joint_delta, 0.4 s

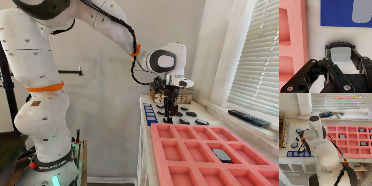R joints 0 -8 -7 -129 -2 123 13, 497 -62 31, 1 -1 -100, 32 95 -1, 43. Camera 150 -474 286, 39 89 -26, 92 -38 7

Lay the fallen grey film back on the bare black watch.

R501503501500502498511460
